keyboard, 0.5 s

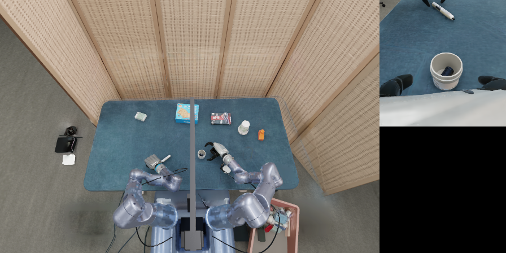R 105 1268 488, -83 54 -10, -12 0 99, 86, tips -6 82 134, -13 154 138, -23 79 97, -35 84 75, -51 82 66. L -230 1300 418, 11 99 9, -64 0 77, 46, tips 0 88 126, 14 130 141, 21 81 92, 35 87 77, 51 83 66. Camera 1319, -1 88 48, 100 1 0

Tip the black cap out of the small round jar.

R> a13 f9 s2 x2 index 0 -1 0 L> d4 f5 s5 x2
